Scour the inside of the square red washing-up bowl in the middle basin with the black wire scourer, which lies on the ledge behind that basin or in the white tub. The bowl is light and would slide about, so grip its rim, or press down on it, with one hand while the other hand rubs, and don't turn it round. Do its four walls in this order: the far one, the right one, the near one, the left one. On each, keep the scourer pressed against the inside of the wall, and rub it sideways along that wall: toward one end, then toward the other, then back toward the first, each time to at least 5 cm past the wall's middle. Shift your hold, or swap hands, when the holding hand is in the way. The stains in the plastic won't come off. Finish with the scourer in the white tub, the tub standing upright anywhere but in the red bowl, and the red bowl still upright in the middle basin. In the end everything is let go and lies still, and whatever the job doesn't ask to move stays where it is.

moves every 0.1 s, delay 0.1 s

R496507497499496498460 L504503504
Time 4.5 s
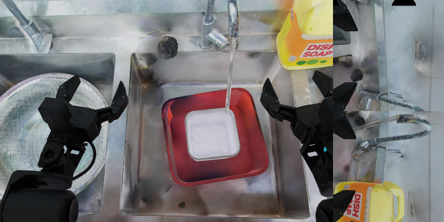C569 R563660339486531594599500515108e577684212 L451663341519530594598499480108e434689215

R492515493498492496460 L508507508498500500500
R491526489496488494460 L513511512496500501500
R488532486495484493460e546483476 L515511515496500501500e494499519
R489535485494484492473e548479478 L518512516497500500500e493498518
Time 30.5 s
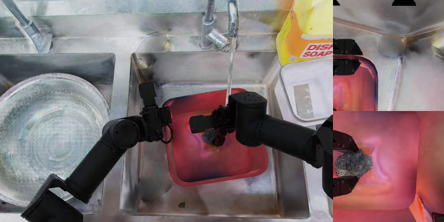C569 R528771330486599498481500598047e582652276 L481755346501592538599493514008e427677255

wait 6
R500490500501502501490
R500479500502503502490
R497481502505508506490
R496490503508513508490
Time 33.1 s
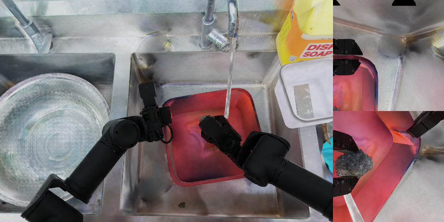C569 R525762341478578559577477559047e593671250 L481755346501592538599493514007e427677255

R488502517500518506490
R489503517499518506490
R489503517499514505490
R492502517500509503490
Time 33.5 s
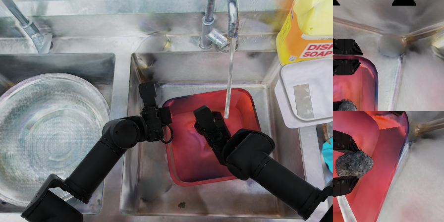C569 R521763347487577563591484539047e581675250 L481755346501592538599493514007e427677255

R494501514500506502490
R496499512500505502490
R497499510
R497499509
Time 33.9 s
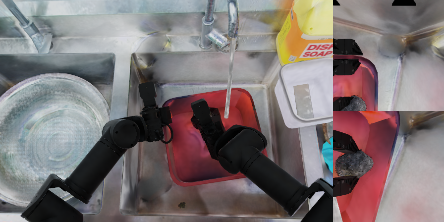C569 R520764352489577563593485533047e575676252 L481755346501592538599493514007e427677255

R497499510
R497498510
R498497511
R498496511 L502501498e497497503
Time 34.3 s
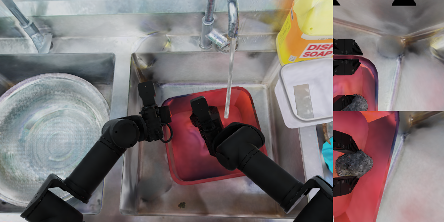C569 R519765354489577562593486533047e573675254 L481755347501592539599493515008e427677255

R499496509 L502502497e497498503
R500496507e501496506 L502502496
R500496506e502497505 L503503495
R501495505 L503503495
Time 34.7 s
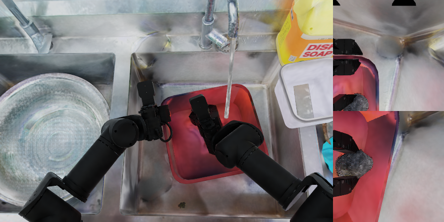C569 R518765355489577562593486533047e572674255 L480755347501592539599492515008e426677256

R501495505 L503503495
R501496505 L503503495
R501496505 L503503495
R501496505 L503503495
R508496502501500499490 L503503495
R515496499502499498490 L503503495
R527497502502499496490 L503503495
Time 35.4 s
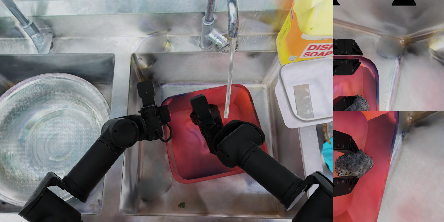C569 R521764355490577563593485534047e575674255 L481755347501592539599493515008e426677256

R534499505501499495490 L502501497
R523498506501499497490
R523497507501499497490
R529496508501498496490
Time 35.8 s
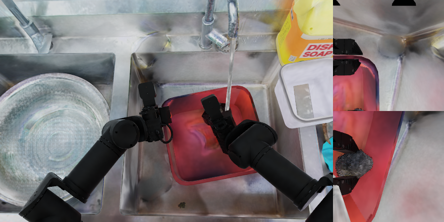C569 R532765355492577563591480536047e581673254 L481755346501592538599493514008e426677256

R525497508502499496490
R516497506502500497490
R512497505
R503497504
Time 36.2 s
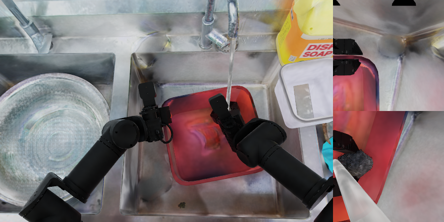C569 R540765357495577564590476536047e584672255 L481755346501592538599493514008e426677256

R489496502500501501490
R472496499500501504490
R462496497500501506490
R464497497500501506490
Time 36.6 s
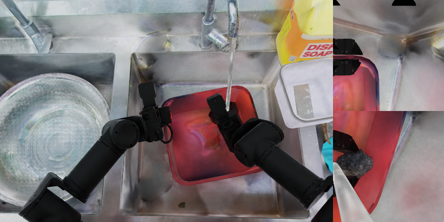C569 R533765356494577564591478535047e581673255 L481755346501592538599493514008e426677256

R464497497500501506490
R464498497500502506490
R458497496500502506490
R469496498500501505490
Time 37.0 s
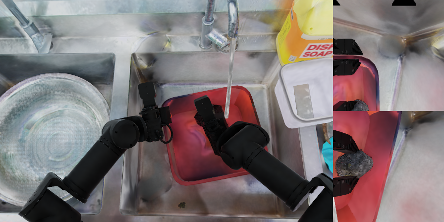C569 R520765353490577563593485533047e574674254 L481755346501592538599493514008e426677256

R469496498500501505490
R467498497500502505490
R463496497500501506490
R472496499500501505490
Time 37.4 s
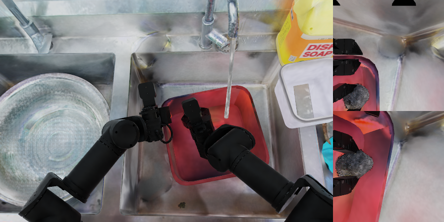C569 R507765351486577563594491532047e568675254 L481755346501592538599493514008e426677256

R479497499500501503490
R493496502
R507496505501500500490
R526498508501499497490e518495506
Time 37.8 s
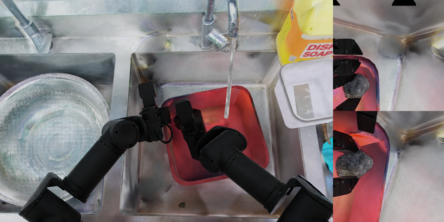C569 R504765351485577562595493532047e566675255 L481755346501592538599493514008e426677256

R535498509501499495490e524494507
R534496511502499495490
R531495510502499495490
R535496510502499495490
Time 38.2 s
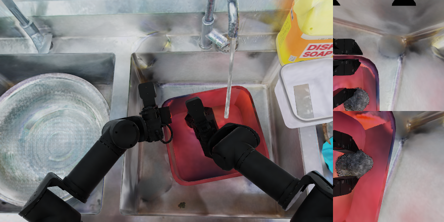C569 R517765353489577562593487534047e574674256 L481755346501592538599493514008e426677256

R538496511502499495490
R528496509502499496490
R526496509502499496490
R531496510502499495490
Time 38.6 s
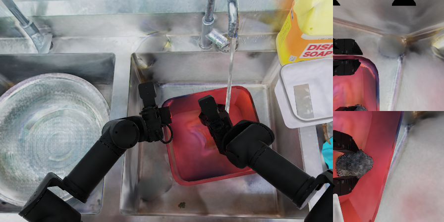C569 R529765355492577563592481535047e581672256 L481755346501592538599493514008e426677256

R533496510502499495490
R525496509502499497490
R520496508502499497490
R509495493
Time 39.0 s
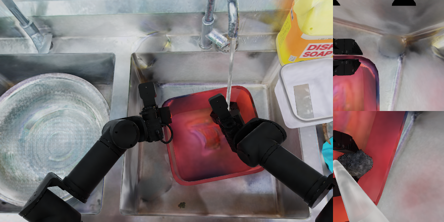C569 R540766357495577564590475537047e586671255 L481755346501592538599493514008e426677256

R498495479501499499490
R494500474497494495490
R500501480495490489490
R503497490496488487490
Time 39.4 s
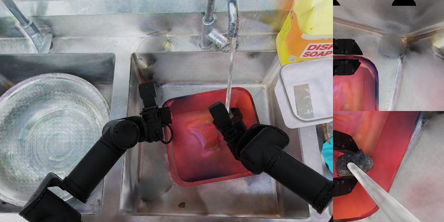C569 R541765348498579561584469544047e590670254 L481755346502593538599493514008e426677255

R503496493496488487490
R503496492496488488490
R502496493496487488490
R504497493496488487490
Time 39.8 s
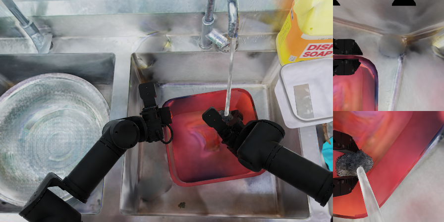C569 R543765344503583556568458560047e591667258 L481755346502593538599493514007e426677255

R503496493496488487490e497495509
R501497492496487488490e496495509
R498497491496488489490
R501497491496488488490
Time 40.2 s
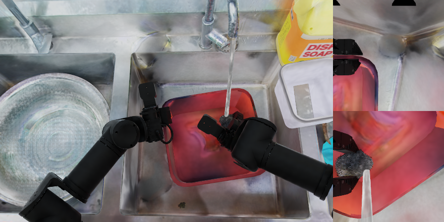C569 R546765340510586551547451573047e590664262 L481755346502593538599493514007e426677255

R500497492496487487490
R500497492496487487490
R499497492496487488490
R505498496497490490490
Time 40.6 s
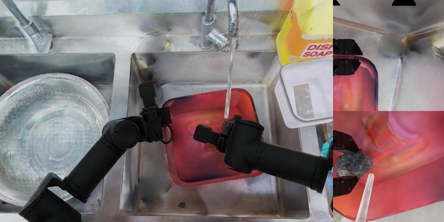C569 R548764336517586547524450583047e588660267 L481755346502593538599493514007e426677255

R509498499498493493490
R509499500498495495490
R509499501499497498490
R508499502
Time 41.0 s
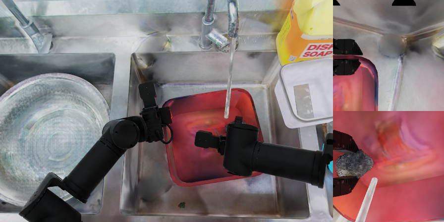C569 R552764335520586546514451586047e588658270 L481755346502593538599493514007e426677255

R508500502
R505500502
R506500502
R505500502
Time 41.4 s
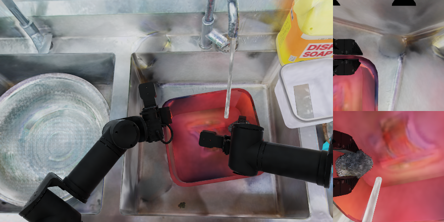C569 R554765335519587546514451586047e590657269 L481755346502593538599493514007e426677255

R504499502
R504499501
R504499501
R504499501
R504499501
R504499501
R503499501
R503500501
R508500495
R513500489
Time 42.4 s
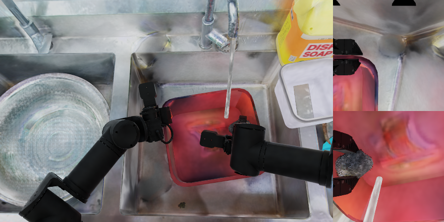C569 R555764335518586547514451586047e592656268 L482755346502592538599492514007e426677255

R514501476
R514502464 L498501500
R511505470 L496501501
R511506470498502498490 L496501501
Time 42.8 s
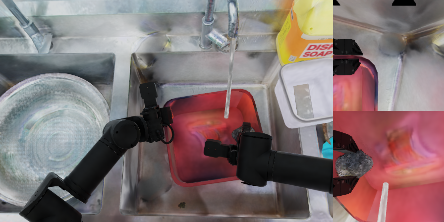C569 R557763327518586548513450585047e597657264 L483755346503592538599492513007e426677256

R513504464 L495501501
R512505469 L495502501
R511505477497501499490 L495502501
R511503481 L495502501
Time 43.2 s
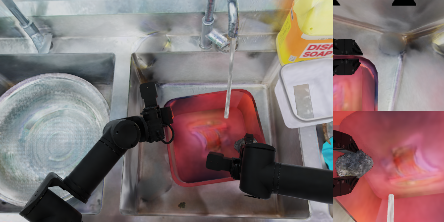C569 R558763318518586548514449585047e600659260 L483755346503592538599491513007e426677256

R509504492 L495501501
R506504506 L494501501
R503503522 L494502501
R500502532 L494502501
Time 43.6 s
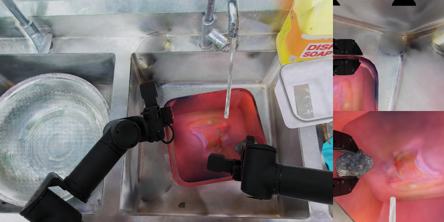C569 R559765319519587546514451586047e599659261 L483755346503592538599491513008e427677256

R498499533 L494502500
R496498534 L495502499
R495499537 L496502499
R495498540 L498502499
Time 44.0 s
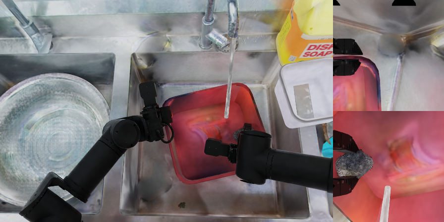C569 R557765332520587545514452586047e594657267 L482755346502592538599492514009e426677256

R497497529 L498502499
R497497528 L498502499
R496499533 L499501499
R497498534 L499501499
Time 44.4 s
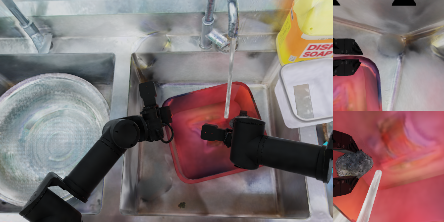C569 R555765344519587545514452587047e587655272 L482755346502592538599492514009e426677256

R499497527 L499501499
R500498522 L499501499
R503498507 L499501499
R507498492 L499501499
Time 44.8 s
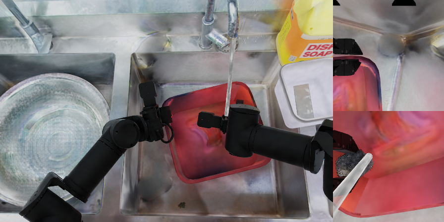C569 R553764352519586546514451586047e583654274 L482755346502592538599492514009e426677256

R509501475 L499501499
R511502465 L499501499
R511504465
R513504465
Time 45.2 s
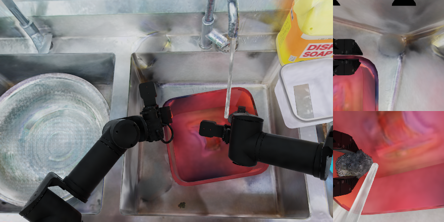C569 R554763342519586548513449585047e589655271 L482755346502592538599492514007e426677256

R514504461
R515505458
R514505468
R515506468
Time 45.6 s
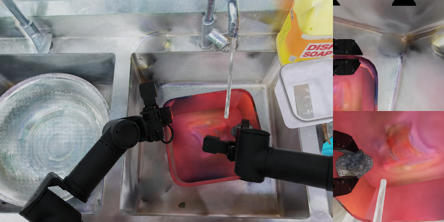C569 R556763329518586548514449585047e596657265 L482755346502592538599492514007e426677256

R517505462
R517506461498501498490 L498501500
R516506468497501498490 L497501501
R516505473497502498490 L497501501
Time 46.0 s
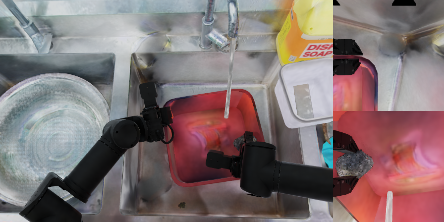C569 R558763318517586549513449585047e600659261 L482755346502592538599492513007e426677256

R500504486498503499490 L497501501
R485505496497503499490 L496501501
R478504496496508505490 L496501501
R475501494496512512490 L497500501
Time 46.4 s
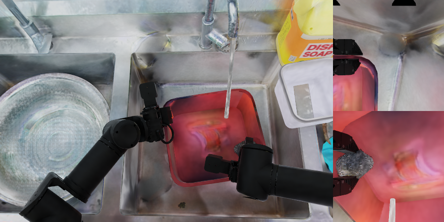C569 R556764315520587544520452586047e599662258 L482755346502592538599492514007e426677256

R479500493496514513490
R480500492496515513490
R480500492495515514490e501505492
R479500492495514514490e502503493
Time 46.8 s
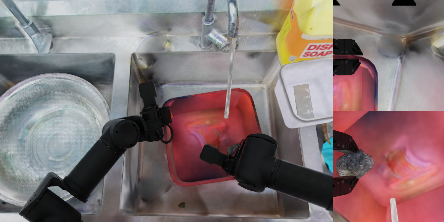C569 R549765311512593534545464582047e598665255 L481755346502592538599493514007e426677256

R483499495497514513490
R483500492496515514490
R483500491495515513490
R484499494496515513490
